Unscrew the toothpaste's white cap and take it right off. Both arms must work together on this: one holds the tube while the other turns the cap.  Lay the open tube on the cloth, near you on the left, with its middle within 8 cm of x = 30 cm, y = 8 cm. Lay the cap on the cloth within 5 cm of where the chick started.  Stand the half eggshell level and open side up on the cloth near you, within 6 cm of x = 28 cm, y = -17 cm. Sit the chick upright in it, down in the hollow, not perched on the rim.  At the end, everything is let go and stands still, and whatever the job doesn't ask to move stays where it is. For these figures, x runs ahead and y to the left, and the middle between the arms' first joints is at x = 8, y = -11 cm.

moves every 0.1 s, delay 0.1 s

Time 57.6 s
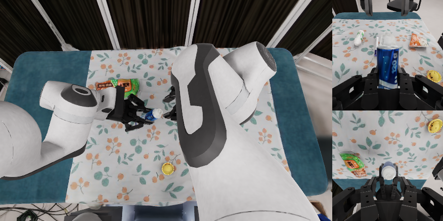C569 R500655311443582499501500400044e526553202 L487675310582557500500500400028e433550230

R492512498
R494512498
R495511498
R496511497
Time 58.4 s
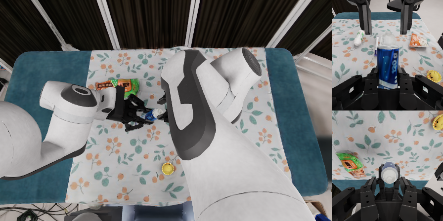C569 R495659311443582499501499400044e528553205 L487675310582557500500500400028e433550230

R499508497
R500507497
R501506497
R502505497
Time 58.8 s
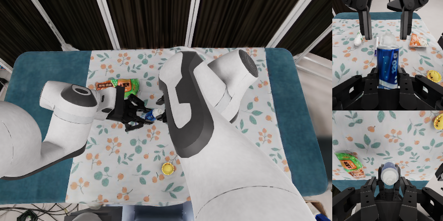C569 R494661311443582499501499400044e528552206 L487675310582557500500500400028e433550230

R503504497
R503503497
R503503497
R502502497
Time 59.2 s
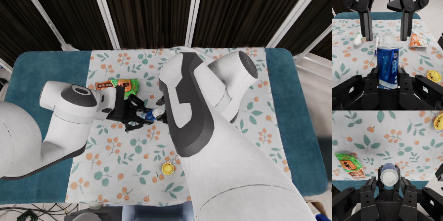C569 R494661311443582499501499400044e528552206 L487675310582557500500500400028e433550230

R502501498
hold
hold
hold
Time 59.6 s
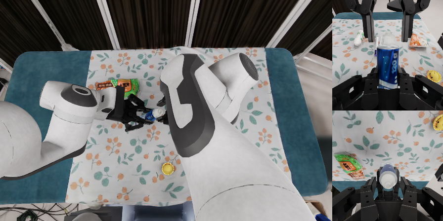C569 R495662310443582499500499400044e528552206 L487675310582557500500500400028e433550230

hold
hold
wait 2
R500499499500500500460
R499499499500500500460
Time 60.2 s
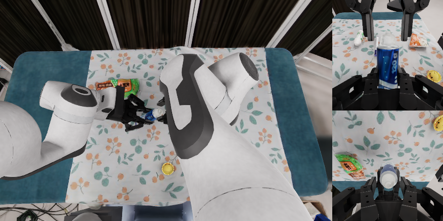C569 R495662310443582500500500400041e528553205 L487675310582557500500500400028e433550230

R499500499500500500460
R499500499500500500468
R499500499499500500476
R499500499499500500476
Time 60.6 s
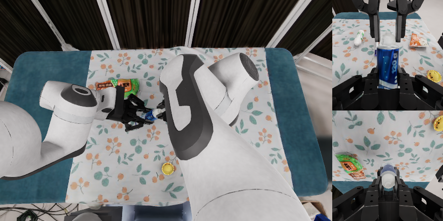C569 R495662310443582500500500400024e528553205 L487675310582557500500500400028e433550230

R499500499499500501476
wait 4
R498500499507489500490
R498500499514479501490
R498500499525464501490
R498500500532453500490
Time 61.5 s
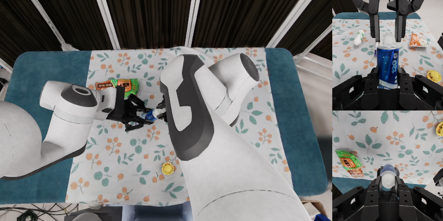C569 R495661310443582500511508401024e528552205 L488675309582557500500500400028e433550230

R498500500535449500490
R498500500534449500490
R498500500529457500490
R499499500523464500490
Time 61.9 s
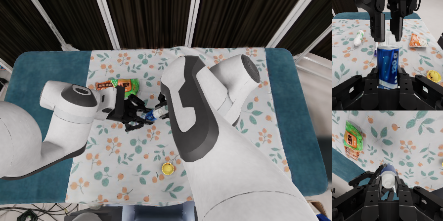C569 R495661310443582502557541429024e530552205 L488675309582557500500500400028e433550230

R499499500519469499490
R500498500518472499490
R500498500517473499490
R500498500517473499490e511497504
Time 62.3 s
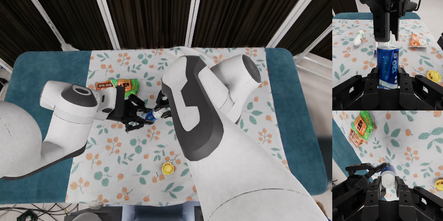C569 R495661310442582501572552453024e531551205 L488675309582557500500500400028e433550230

R500497500517473499490e512497504
R500498500517474499490
R500499500516474499490
R501500499516474499490
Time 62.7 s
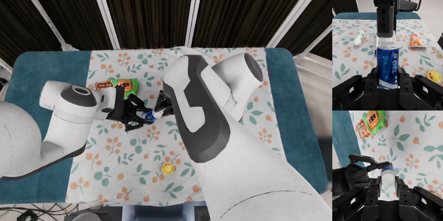C569 R496659310442581502580558485024e533551205 L487675310582557500500500400028e432550230

R501501499516474499490
R501501499516474499490
R502500500517474499490
R503500500517474499490
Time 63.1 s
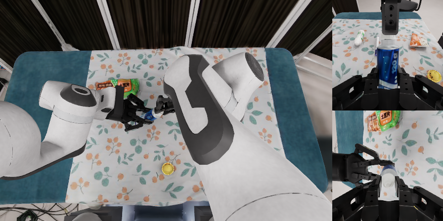C569 R496659310441581502581558511024e534551204 L487675310582557500500500400028e432550230

R505499500517474498490
R506499501516474498490
R507497501517474498490
R508495502517474499490
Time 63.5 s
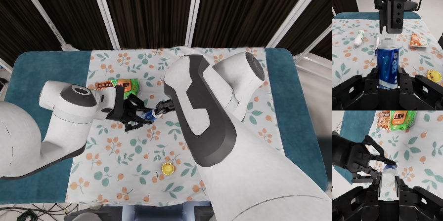C569 R496658309441581501575553540024e535550204 L487675310582557500500500400028e432550230

R509493502517474499490
R510491501516474499490
R511488501514478499490
R512485502512482498490
